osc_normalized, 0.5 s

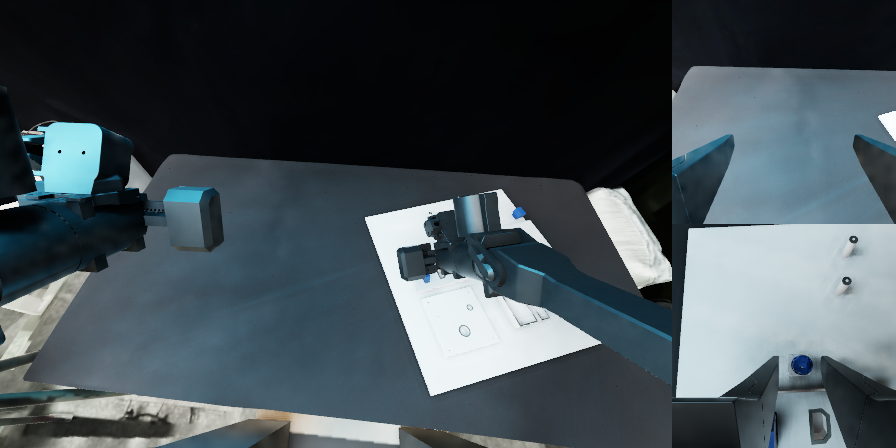R 418 -163 36, 50 12 -86, 23 -97 0, 29. L 352 243 282, 77 -2 -64, -2 -100 0, 85. Camera 159 27 541, 54 3 -84, 4 -100 0

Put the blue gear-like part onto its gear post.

[0.152, -0.216, 0.265, 0.001, -0.018, -0.078, 0.31, 0.000, 0.000, 0.000, 0.000, 0.000, 0.000, -1.00]
